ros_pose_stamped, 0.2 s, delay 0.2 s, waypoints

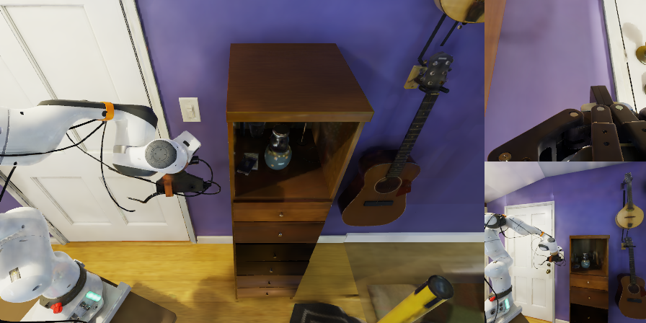R 172 464 -308, -30 57 -77, -89 -46 1, 0. Camera 624 -75 401, -26 64 -72, 92 38 0
pose: {position: {x: 0.1720, y: 0.4645, z: -0.3081}, orientation: {x: -0.804, y: 0.487, z: 0.294, w: 0.175}}
gripper: {position: 0.0000}

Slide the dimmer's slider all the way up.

pose: {position: {x: 0.1473, y: 0.5166, z: -0.3074}, orientation: {x: -0.800, y: 0.483, z: 0.304, w: 0.185}}
